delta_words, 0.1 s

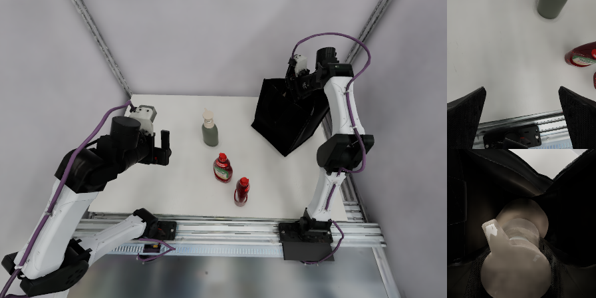R 278 596 617, -43 71 55, 81 4 58, 48. L -219 533 322, 14 63 76, 98 1 -19, 86. Camera 855, 0 86 52, 100 0 0

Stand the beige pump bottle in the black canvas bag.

R left 15 down 20 away 13 tipnear 1 ccw 1 tipright 1 close 43 L right 0
